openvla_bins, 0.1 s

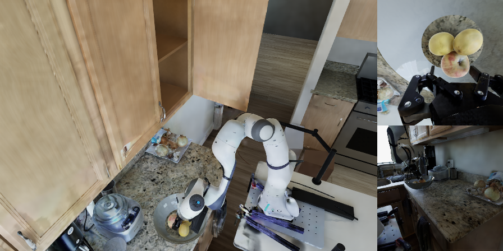R -58 506 1252, -27 52 81, -44 68 -59, 87. Camera 1273, 0 -77 -64

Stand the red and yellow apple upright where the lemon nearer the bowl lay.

126 131 131 128 128 128 253
